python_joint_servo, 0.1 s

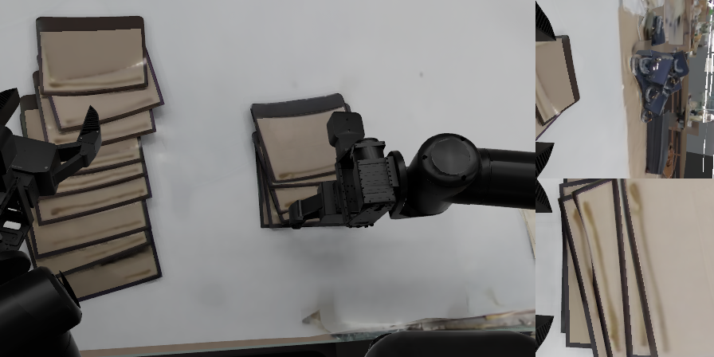R joints 92 -140 -76 -118 -169 12 -75, 320 -72 28, -8 1 -100, 0 -100 -1, 94. L joints 0 9 29 -147 -2 70 -46, 472 338 196, 93 -24 -29, -24 -97 3, 94. Camera 151 198 863, 28 -20 -94, -6 -98 19
right.servo_j([1.610, -2.443, -1.333, -2.055, -2.957, 0.201, -1.317])
right.gripper.move(0.094)
left.servo_j([-0.005, 0.165, 0.501, -2.562, -0.039, 1.228, -0.795])
left.gripper.move(0.094)

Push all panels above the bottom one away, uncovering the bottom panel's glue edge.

right.servo_j([1.616, -2.439, -1.326, -2.073, -2.952, 0.192, -1.316])
